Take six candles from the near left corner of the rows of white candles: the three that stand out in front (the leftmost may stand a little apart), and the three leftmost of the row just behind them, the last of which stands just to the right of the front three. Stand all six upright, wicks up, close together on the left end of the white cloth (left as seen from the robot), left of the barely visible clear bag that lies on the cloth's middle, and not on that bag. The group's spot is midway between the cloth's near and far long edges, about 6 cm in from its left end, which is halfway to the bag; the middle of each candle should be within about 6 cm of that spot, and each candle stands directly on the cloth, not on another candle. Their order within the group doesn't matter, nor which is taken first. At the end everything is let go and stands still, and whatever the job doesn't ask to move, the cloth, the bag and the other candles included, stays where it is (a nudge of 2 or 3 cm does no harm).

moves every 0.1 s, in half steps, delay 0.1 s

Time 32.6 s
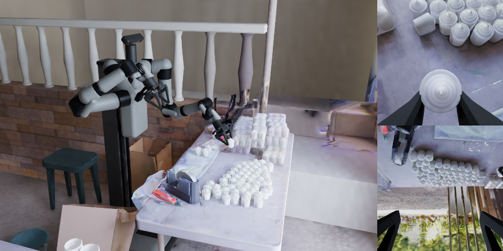C520 R473616634554582481534499594089e379613624 L551682683546574451428499431035e468656757

L387520597505530502490
L388518596505530502490
L394516599505530502490
L409522578504528500490
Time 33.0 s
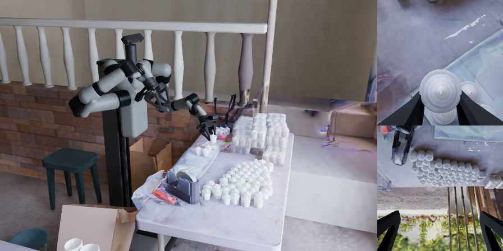C520 R473616634554582481534499594089e379613624 L530684698534575443416498446035e460654782

L433532572508524497490
L470552552508512497490
L488572530508502499490
L500570504e504502494
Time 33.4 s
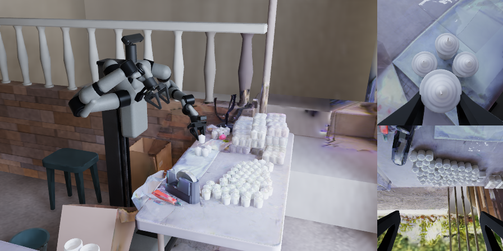C520 R473616634554582481534499594089e379613624 L519693710527576442409500458035e463635806

L500560494e509504490
L515532499
L522508501500498494490
L510500498499500496514
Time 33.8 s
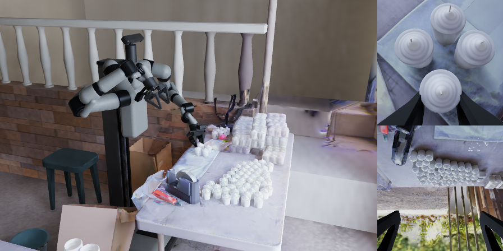C520 R473616634554582481534499594089e379613624 L517702709526577442409498458035e463636805

L506500500499500498514e513486501
L504502500500500500512e513486501
L510500505
L511500507
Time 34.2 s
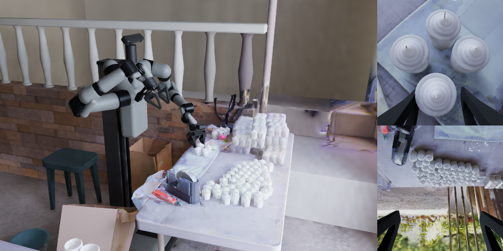C520 R473616634554582481534499594089e379613624 L517702708525576440409498459047e464635804

L508500505
L508500504
L505500502
L504498500
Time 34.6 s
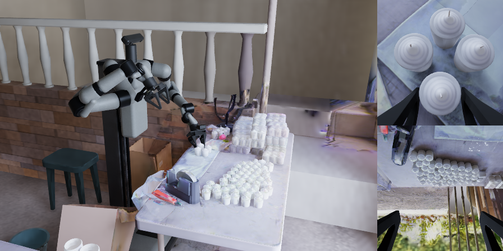C520 R473616634554582481534499594089e379613624 L517702708526576441409498458047e464635805

hold
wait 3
L497480510
L492462518
L493436515
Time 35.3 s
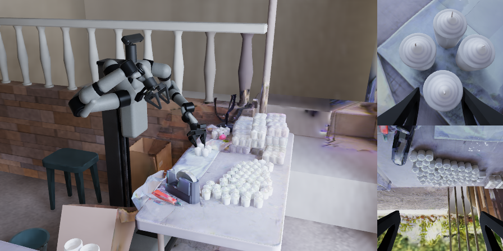C520 R473616634554582481534499594089e379613624 L518698710527576440409499458047e466632806

L493426509
L511442483502494499500e530478495
L529464464502486499500e532518465
L559482427500478500500
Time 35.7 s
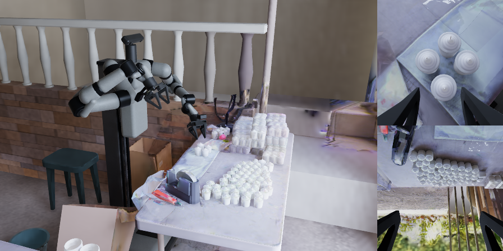C520 R473616634554582481534499594089e379613624 L520687708530576443412500453047e470630804

L577488401498472501500
L582492380496470501500
L584488375496470500500e506606319
L584488375497468499500e488592300
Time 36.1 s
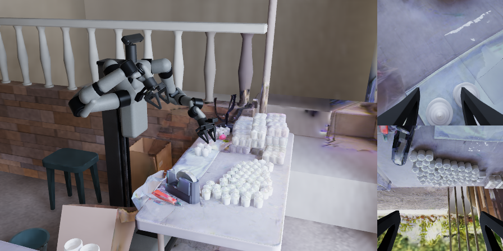C520 R473616634554582481534499594089e379613624 L535687693541577450422501437047e474643784

L579494373494466502500
L564498383492470503500
L563492404496470501500
L555500431496482501500
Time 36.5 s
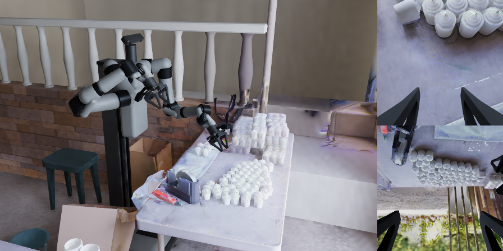C520 R473616634554582481534499594089e379613624 L550688671550577460438500422047e474653749

L541510438496496501500
L536520459e512478451
L536530472e504482452
L515518477
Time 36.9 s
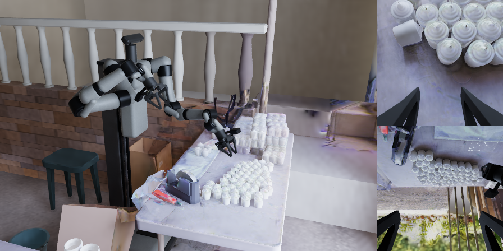C520 R473616634554582481534499594089e379613624 L560692663553576464443501418047e476649735

L498504484
L500494494
L499496496
L499496496
L499496496
